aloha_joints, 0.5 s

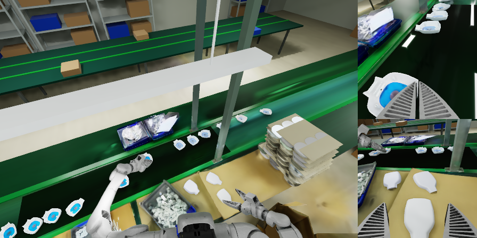R joints -134 -29 53 -142 44 -16 37, 273 -299 122, 67 48 -57, 52 -85 -11, 119. L joints 31 59 26 -92 -32 31 -37, 632 255 40, 55 -49 -68, -73 -68 -9, 3. Camera -113 58 1300, 69 -5 -72, -9 -100 -2
[0.535, 1.037, 0.452, -1.602, -0.559, 0.535, -0.650, 0.03, -2.335, -0.498, 0.926, -2.482, 0.761, -0.287, 0.647, 0.99]

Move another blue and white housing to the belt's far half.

[0.442, 0.971, 0.533, -1.443, -0.481, 0.408, -0.752, 0.00, -2.335, -0.498, 0.926, -2.482, 0.761, -0.287, 0.647, 1.00]
